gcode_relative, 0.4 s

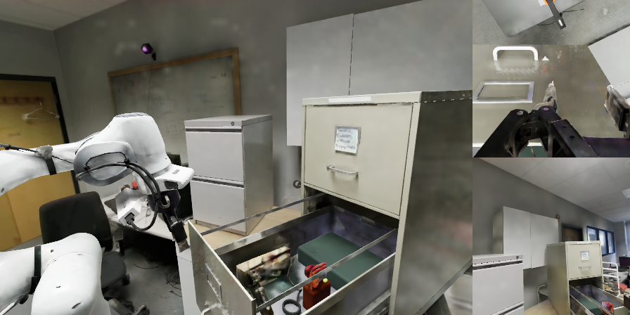R 205 -131 416, 21 -7 -98, 45 89 3, 58. Camera -155 -573 764, 80 55 -23, 56 -83 -5

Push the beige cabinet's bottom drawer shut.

G91 G1 X0.3 Y-0.1 Z-0.3 A0.1 B0.1 C0.3 S57.6
